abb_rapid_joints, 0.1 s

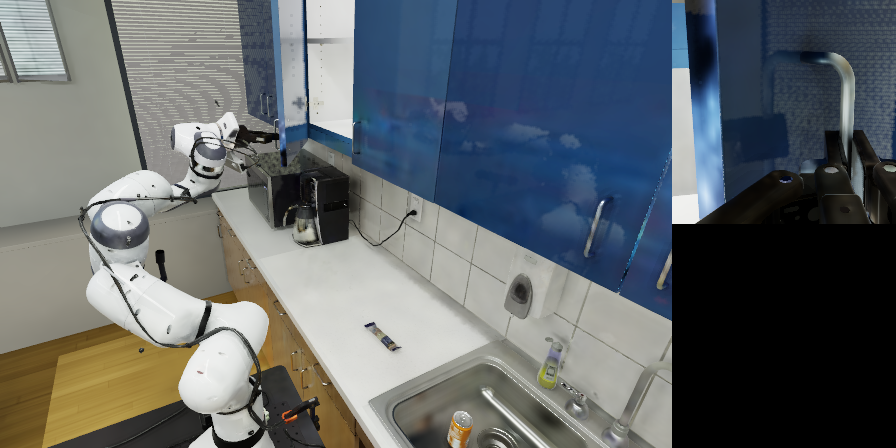R joints -37 -61 75 -98 -2 150 57, 335 647 666, 97 22 -12, -22 98 -1, 7. Camera -70 -620 941, 41 81 -42, 89 -45 0
MoveAbsJ [-37.2,-60.6,75.2,-98.0,-1.7,150.2,57.2], vmax, fine, tool0;
g_MoveTo 6.8;

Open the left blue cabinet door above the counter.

MoveAbsJ [-38.0,-63.5,75.4,-94.6,-1.6,146.4,59.5], vmax, fine, tool0;
g_MoveTo 0.0;
